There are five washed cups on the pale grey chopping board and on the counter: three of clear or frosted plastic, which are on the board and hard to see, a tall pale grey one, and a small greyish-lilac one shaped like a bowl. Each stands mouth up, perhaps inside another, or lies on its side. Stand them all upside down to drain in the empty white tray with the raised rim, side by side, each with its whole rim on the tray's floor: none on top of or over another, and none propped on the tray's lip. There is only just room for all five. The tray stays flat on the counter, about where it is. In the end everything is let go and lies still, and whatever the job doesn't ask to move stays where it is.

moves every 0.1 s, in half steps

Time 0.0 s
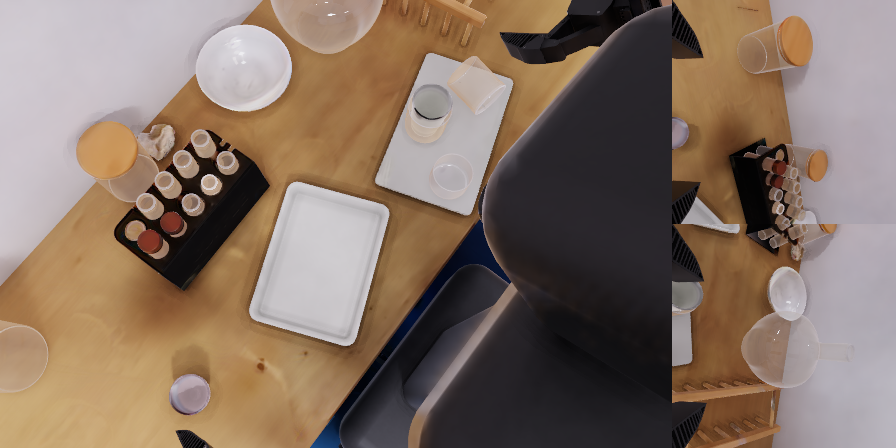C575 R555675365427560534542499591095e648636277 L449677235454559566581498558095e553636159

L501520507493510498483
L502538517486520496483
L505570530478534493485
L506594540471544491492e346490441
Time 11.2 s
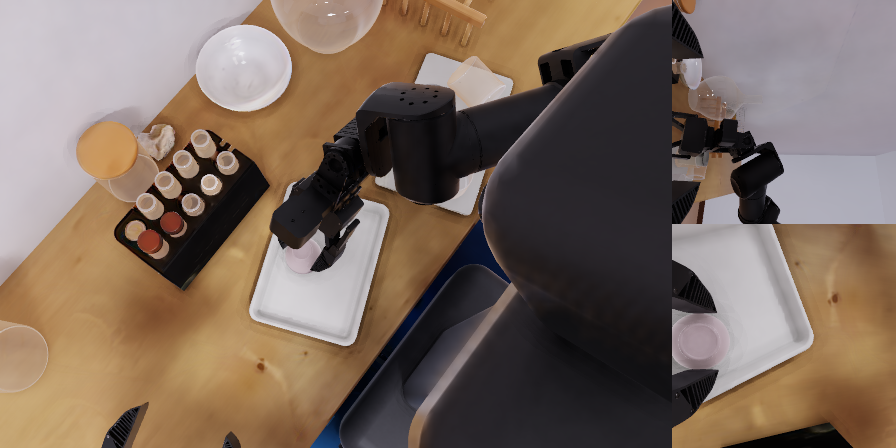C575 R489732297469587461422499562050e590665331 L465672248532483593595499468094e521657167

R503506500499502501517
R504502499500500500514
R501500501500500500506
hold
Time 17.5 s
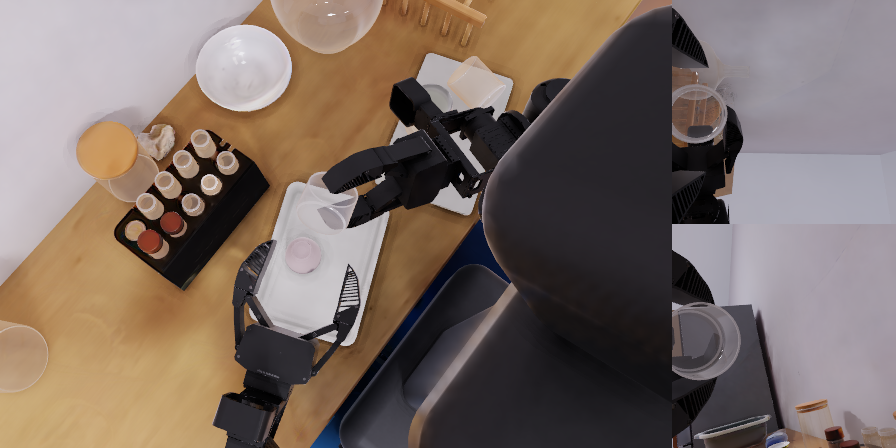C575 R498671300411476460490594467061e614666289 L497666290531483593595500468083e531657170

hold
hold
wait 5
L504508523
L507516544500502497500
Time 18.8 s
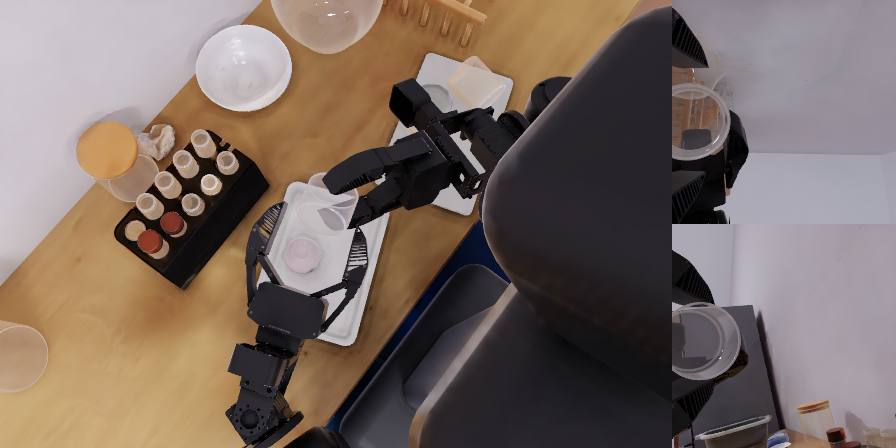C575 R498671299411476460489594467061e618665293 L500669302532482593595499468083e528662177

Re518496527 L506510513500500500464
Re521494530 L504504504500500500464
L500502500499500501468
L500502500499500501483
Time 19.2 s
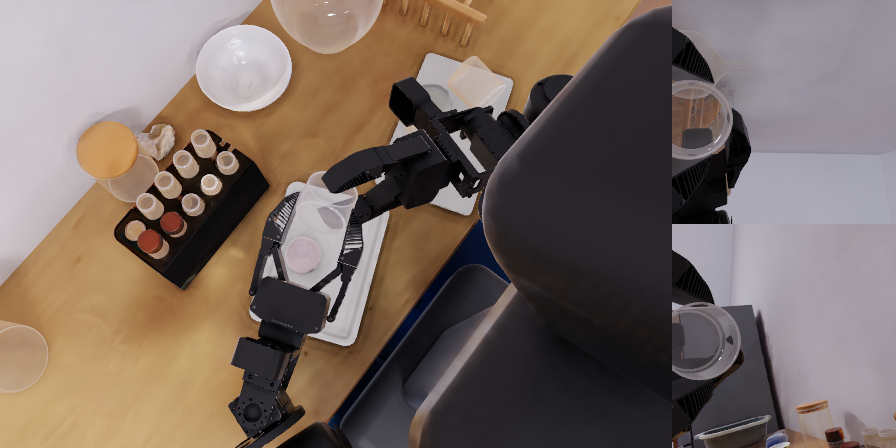C575 R498671300411476460489594467061e619665295 L501670303532482593595499468061e526663177

L500502500500500500487
L500504500500500500487
L500504500500500500487
R501500499501500501524
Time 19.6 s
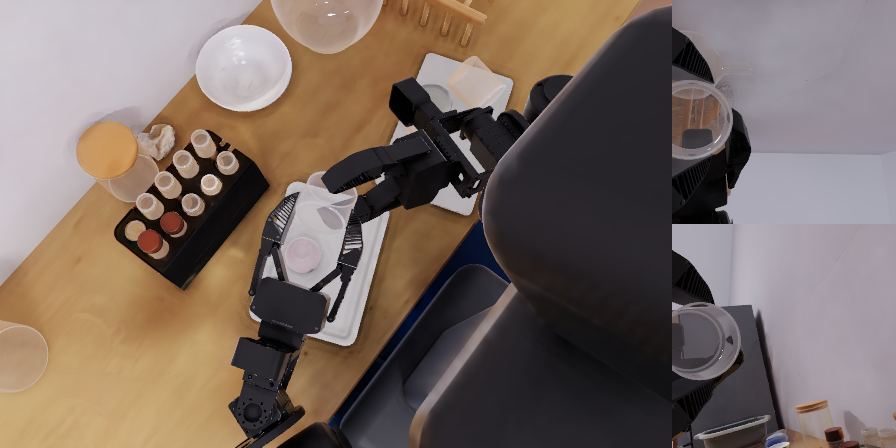C575 R498671300411476461489594467062e620665295 L501670303532482593595499468061e526663177

R501500499501500501524
R500500500500500500520
R501502501500500500509
hold
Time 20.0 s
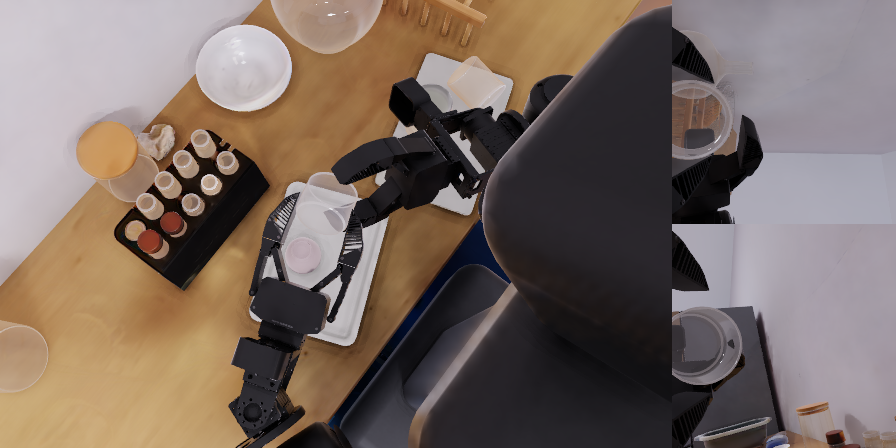C575 R498671299411476460489594467084e620664296 L501670303532482593595499468061e526663177

hold
hold
hold
R517508519 L497494487
R533518537 L492488473
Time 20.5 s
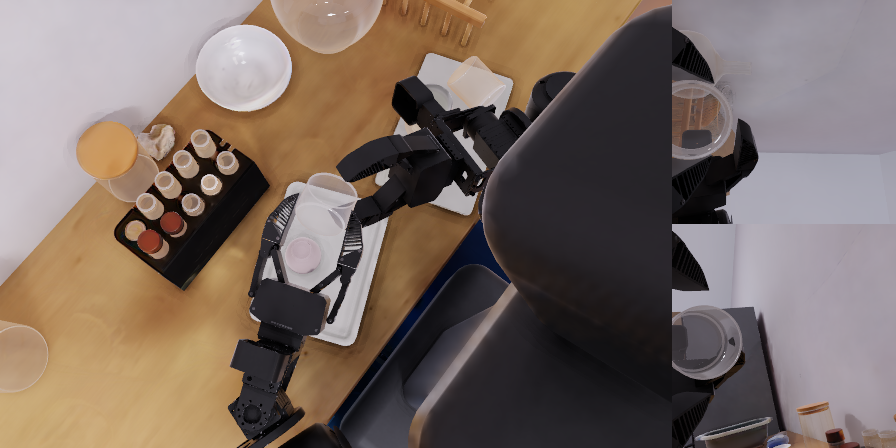C575 R500672301412475460488594467084e621664299 L500669302532481593595499468061e526662176

R549530561516492488500e542480586 L488496460490504506490
R558536572534482478500e547468619 L489506454481508512490
R552530571548476473500 L496524471473512518490
R543524558551474473500 L506540492467514524490
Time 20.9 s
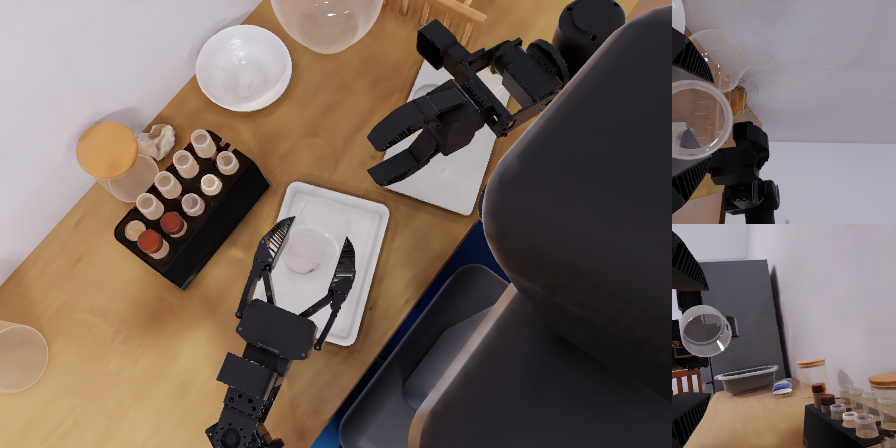C575 R510679313415497448505599486084e628659316 L499672295537495593593501463061e521658169

R539518553553472475500 L511544506464516526490
R535518552553472472500 L511542512466516528490
R534518550553472472500e504428614 L514544519467516526490
R534518545553472472500e498420609 L517546522466518525490
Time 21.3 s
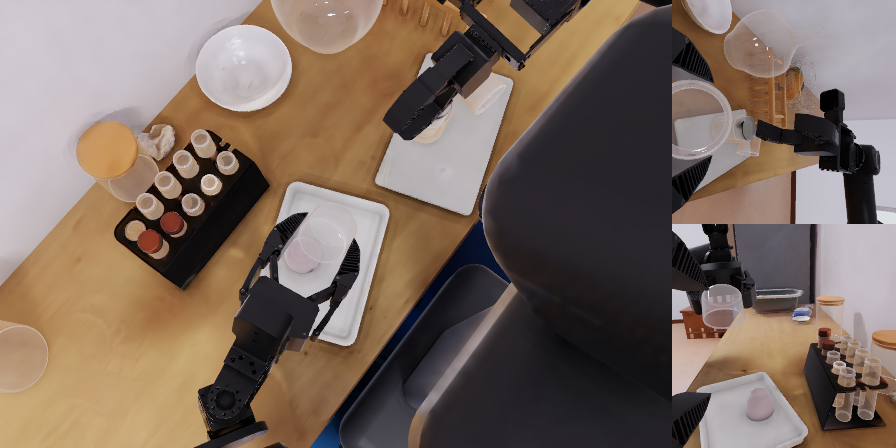C575 R518684324430535438524594526084e630647339 L502683297545526585587507452061e510657167

R533518543553472472500 L520546525466518525490
R531516542551470473500 L520546528467518526490
R531518544551470471500 L520548528467518524490
R531518544551472471500 L520548528466518525490
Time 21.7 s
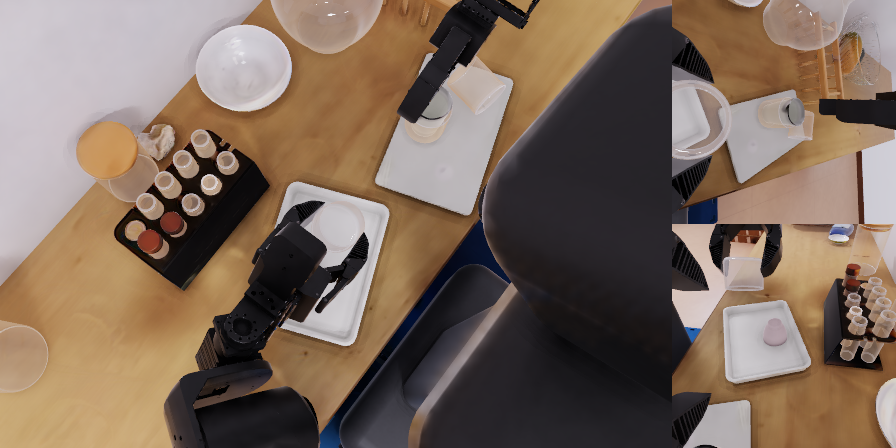C575 R527689335457575449533566568084e625631358 L505696302547558566578506438061e496660179

R533520543551472473500 L520552528467516526490
R531522542551470473500 L522550531469518525490
R531524542550470472500e445476538 L520556528469516522490
R530526543550472472500e441484530 L515554526472514520490
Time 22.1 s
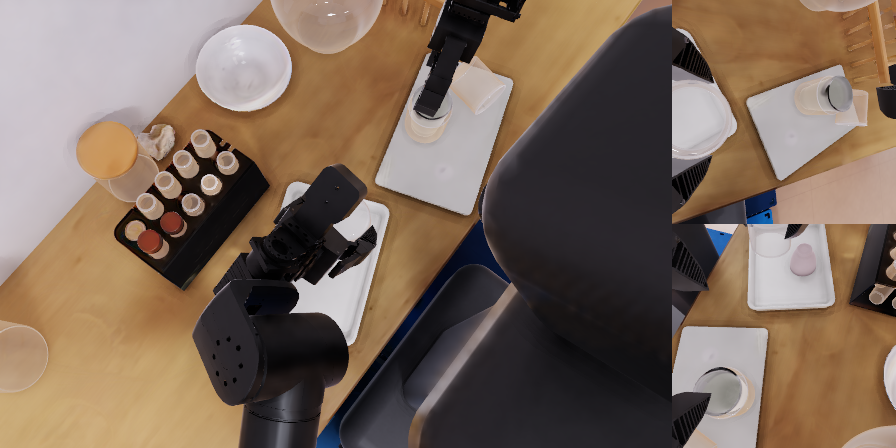C575 R534695345483596476527528592084e616625366 L509707308542579545570503429061e486663196

R528528537544474474500 L513554518476512516490
R521532527537476478500 L508550515481510514490
R513536518524484484500 L502540509490506509490
R508536509513492491500 L502530506496502504490
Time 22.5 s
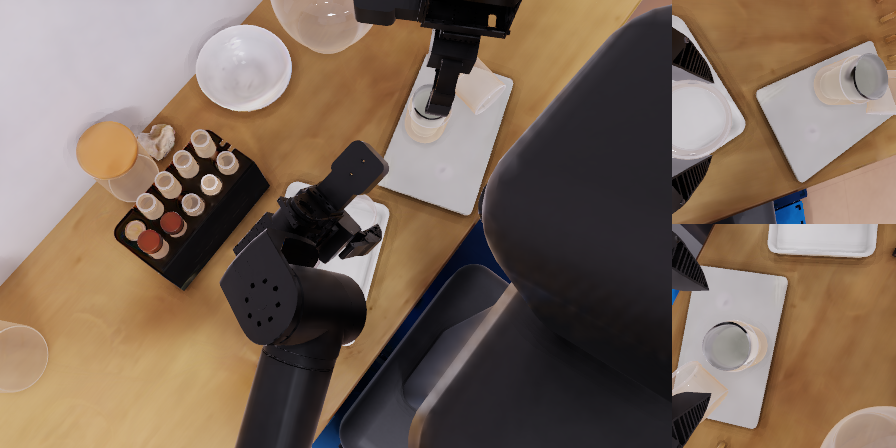C575 R538701351498600498516502599084e608626368 L511716310538586534566501425061e483664207

R504522504507496496500e490494506 L499518501
R501506499e495486507 L500506500
hold
hold
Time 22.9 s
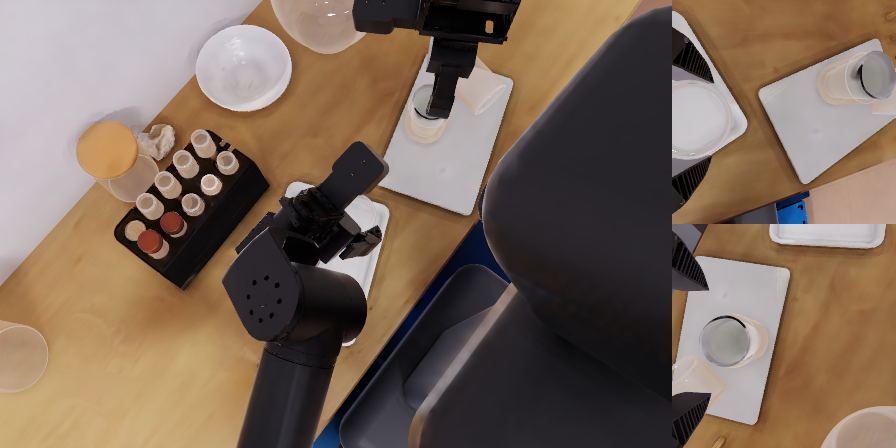C575 R539703352499600500515500599084e607626369 L511718310538586533566500425061e484664208

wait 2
R499522499499502499500 L499524501
R499546501 L500548506
R501558499 L503562500
R501554499 L501560499
